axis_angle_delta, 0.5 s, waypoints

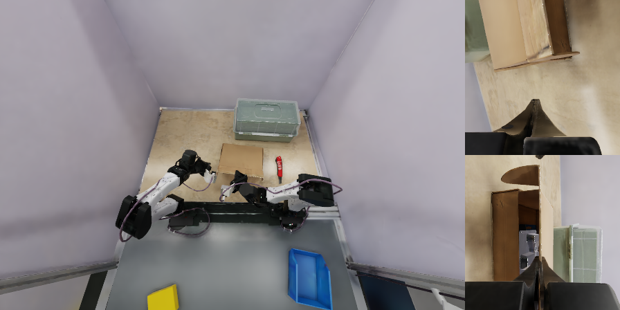R 184 -12 120, 75 58 -31, 41 -5 91, 2. L 244 141 105, 36 -70 -62, -70 24 -68, 0. Camera -160 20 978, 47 -1 -88, 0 -100 2

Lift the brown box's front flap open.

right position: 2.0 0.3 6.1; rotation: 0.10 0.98 0.18 10.3; gripper: 0.0
left position: 0.1 -2.0 -0.4; rotation: 0.06 0.15 -0.99 0.6
